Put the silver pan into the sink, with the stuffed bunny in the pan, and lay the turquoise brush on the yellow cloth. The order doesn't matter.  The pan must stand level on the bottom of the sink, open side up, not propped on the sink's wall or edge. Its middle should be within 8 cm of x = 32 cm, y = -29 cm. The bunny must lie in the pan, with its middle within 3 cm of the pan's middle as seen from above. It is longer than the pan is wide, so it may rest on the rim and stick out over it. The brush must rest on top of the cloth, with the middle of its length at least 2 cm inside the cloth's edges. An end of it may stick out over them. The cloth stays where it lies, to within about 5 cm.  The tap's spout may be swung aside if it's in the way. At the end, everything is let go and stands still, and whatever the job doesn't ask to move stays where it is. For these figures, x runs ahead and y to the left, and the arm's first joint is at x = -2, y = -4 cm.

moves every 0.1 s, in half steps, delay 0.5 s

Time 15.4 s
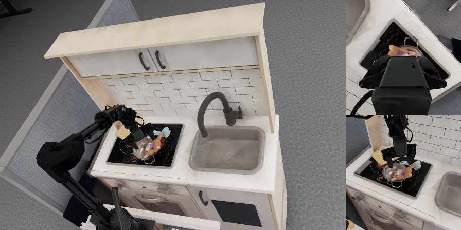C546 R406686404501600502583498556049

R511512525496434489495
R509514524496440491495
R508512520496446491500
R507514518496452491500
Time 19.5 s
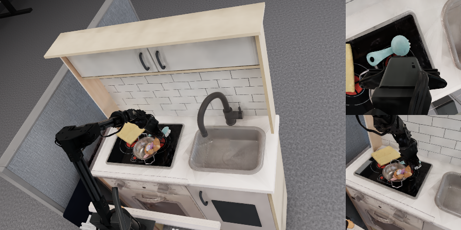C546 R415702418522597508424512564010

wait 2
R500488502502500502492
R500480500501498506492
R496470499500494510492
R491462502502492513492
R482470509506490520492
R473478513509486526492
R468486508507484528492
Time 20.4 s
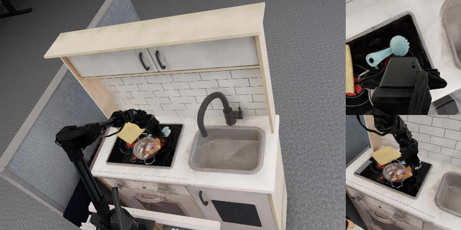C546 R415702416519598505424511564010

R464490507506484530492
R472494507507486526492
R484498507509490518492
R493508505506492511492
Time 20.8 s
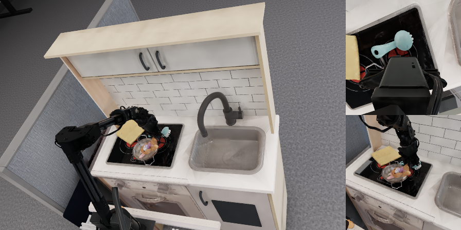C546 R411700417504600507419499558010

R498518502502494509492
R498516502
R500518498
R500508502
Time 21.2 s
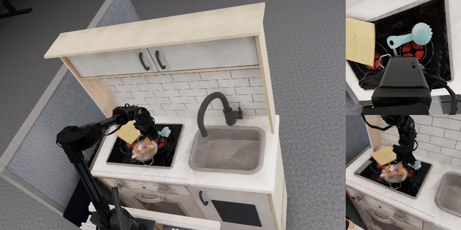C546 R406699418485598511416481550010

hold
hold
hold
R498496502
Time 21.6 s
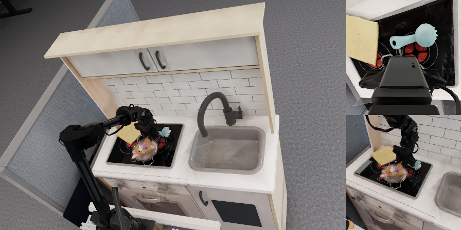C546 R405701418481597512415477548010

R500490502
R497490495
R494490489
R496492489
R494498487
R495496493
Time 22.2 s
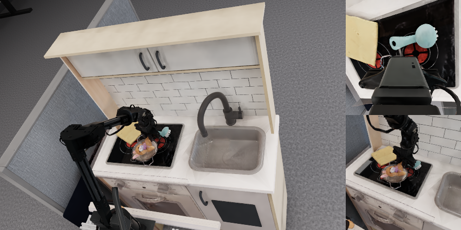C546 R405702418481597512415477548010

R496496497
R496498497
R498498498
R498496498
R496496497
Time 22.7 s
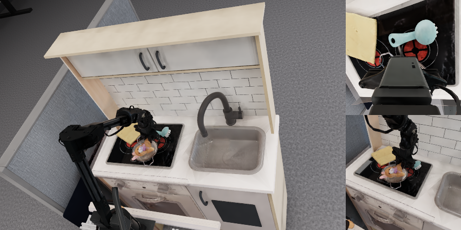C546 R405702417480597511415477548010

hold
hold
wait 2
R502502502
R501504504
